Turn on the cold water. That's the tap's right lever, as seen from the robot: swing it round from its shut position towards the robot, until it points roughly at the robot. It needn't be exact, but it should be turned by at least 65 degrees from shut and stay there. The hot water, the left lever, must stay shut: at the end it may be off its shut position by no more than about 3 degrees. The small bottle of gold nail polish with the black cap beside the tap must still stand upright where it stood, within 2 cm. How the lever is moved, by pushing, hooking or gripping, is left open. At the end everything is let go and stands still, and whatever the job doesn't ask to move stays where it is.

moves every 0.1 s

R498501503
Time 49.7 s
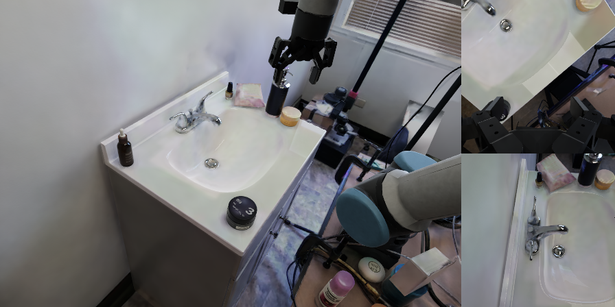C542 R544578403502600499597498524085

R491504511501497502500
R481508523502494503500
R471513535503490505500
R464518545504488506500
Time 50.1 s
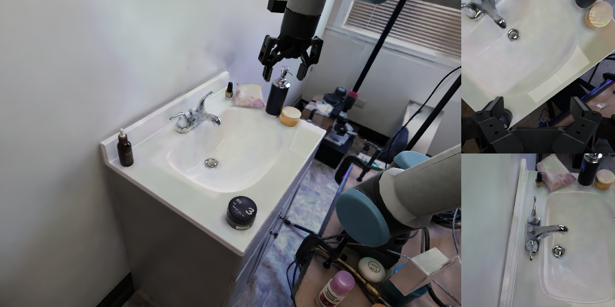C542 R537581412498600502595501532085

R458523553505485508500
R454528559506484508500
R451533562507482508500
R451538562508481508500
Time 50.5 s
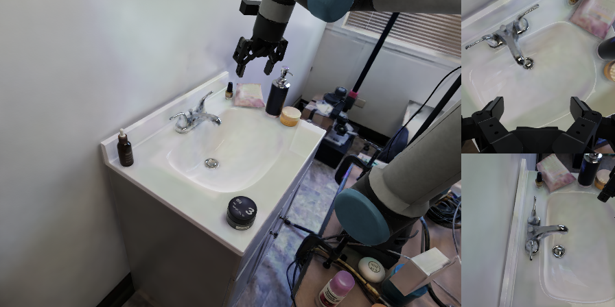C542 R520591434487599509585507552085

R452541561509480508500
R456544559509481508500
R459545554509481507500
R464545548509482507500
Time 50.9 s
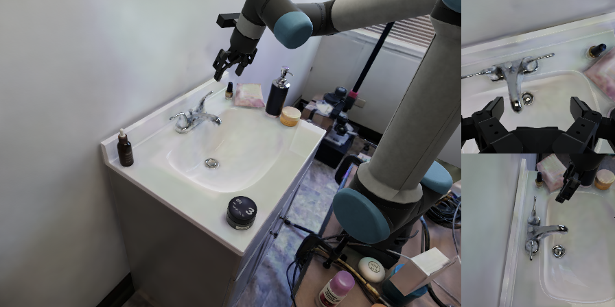C542 R504606455474595516570507572085

R469543541510484506500
R475539535509486505500
R480533527508489503500
R486526519505491502500
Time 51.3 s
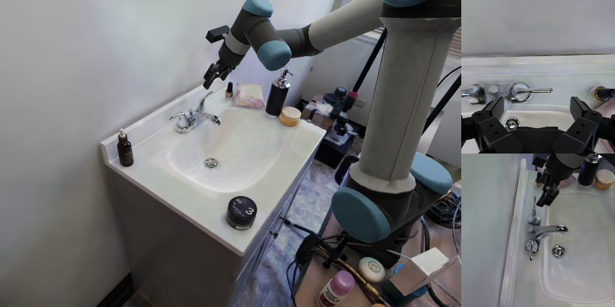C542 R496619467466591522556501583085

R492517510503495501500
R496508504501497501500
R499503500
hold
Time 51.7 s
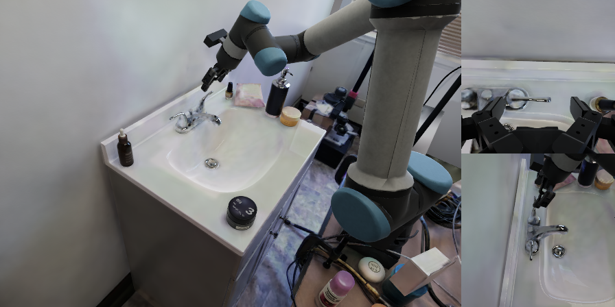C542 R494622469464591523553500585085

R500502499
R500502499
R500502499
R501502499
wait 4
R496503502500501500460
R492506505500501500460
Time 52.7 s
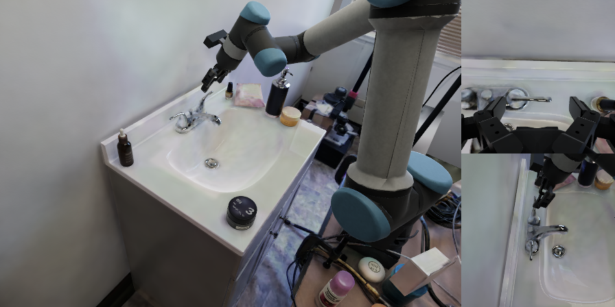C542 R493623469464591522554500584075

R489508507500501500460
R489509508500501500460
R490509507500501500460
R491510507500502499460
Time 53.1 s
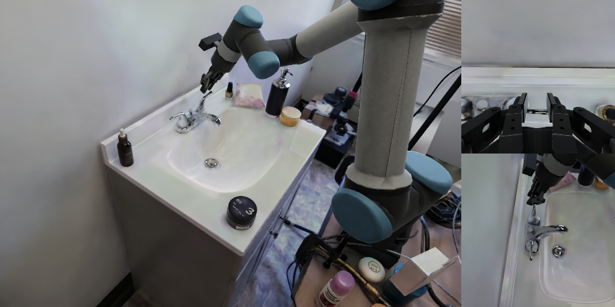C542 R490626471464591522554501584026

R492511506501501499473
R493512506501501500488
R496511504
R499510501
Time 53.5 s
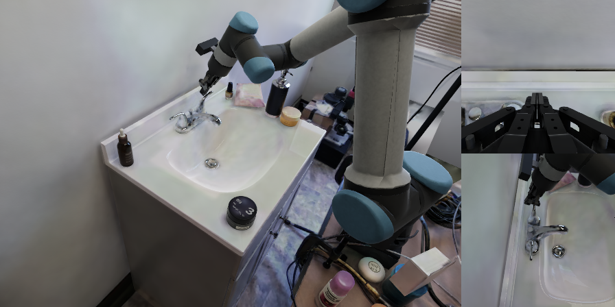C542 R488631473465591522555501583001

R506506499
R512503498
R515500496
R515498494
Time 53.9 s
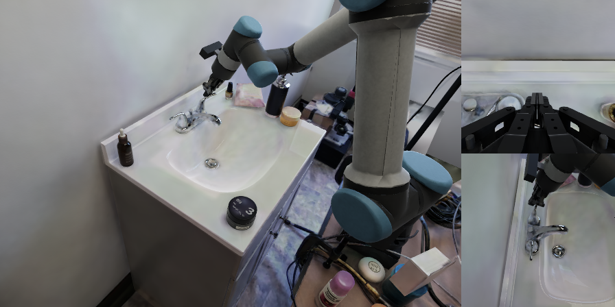C542 R492633471465591522555501583001

R513498493
R512497492
R511497490
R510497489
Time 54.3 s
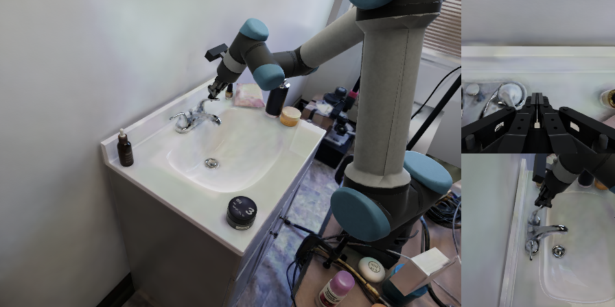C542 R496633468465591522555501583001

R508497488
R506497487
R505497488
R503497489
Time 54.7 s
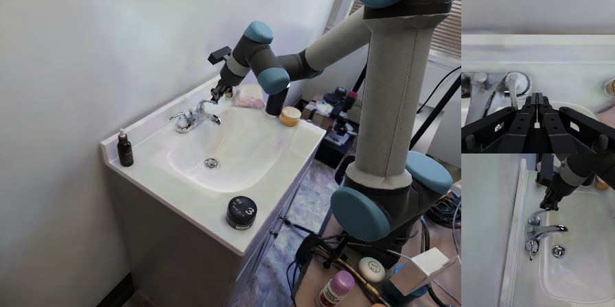C542 R499633464465591522555501583001

R502497489
R503491492
R504485496
R508469497501500500540
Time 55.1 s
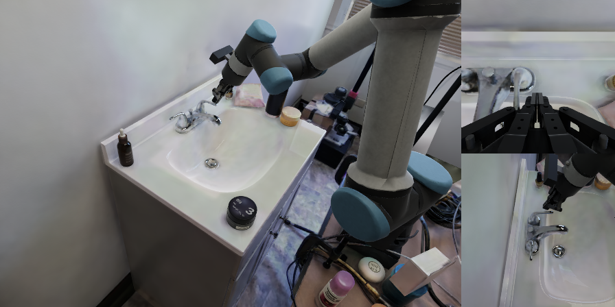C542 R500630461465591522555501583002

R510459495500500500540
R517448490500500500540
R521447485500500500540
R523452483501500500540
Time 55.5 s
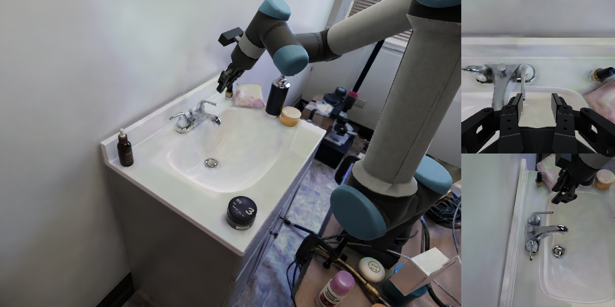C542 R505616458465591522555501583038

R520461483501500500540
R512478490501500500535
R505490495501500500524
R500498500500500500512
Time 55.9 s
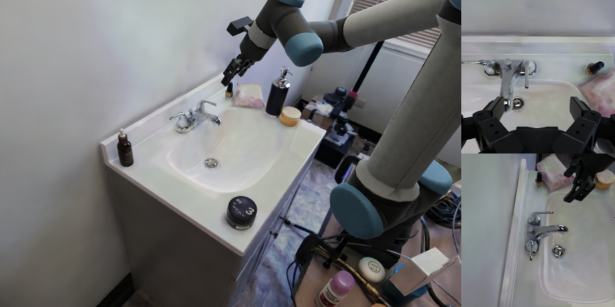C542 R510606453465591522555501583084

hold
hold
hold
hold
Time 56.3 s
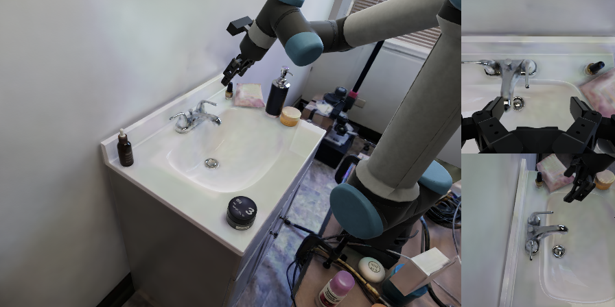C542 R510606453465591522555501583085

hold
hold
hold
hold
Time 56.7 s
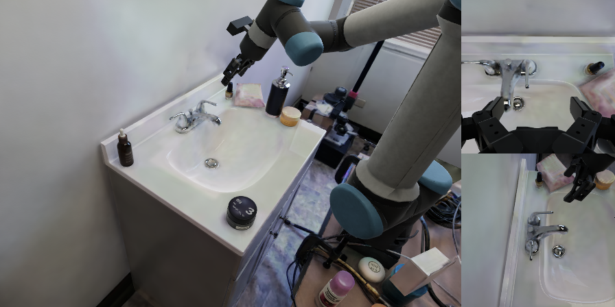C542 R510606453465591522555501583085

hold
hold
hold
hold
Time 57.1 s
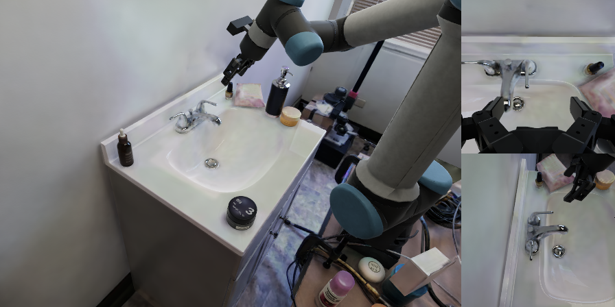C542 R510606453465591522555501583085

hold
hold
hold
hold
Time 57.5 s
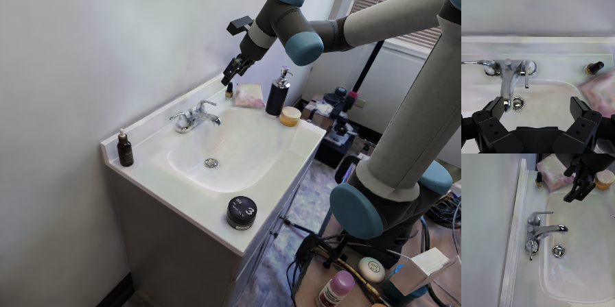C542 R510606453465591522555501583085

done
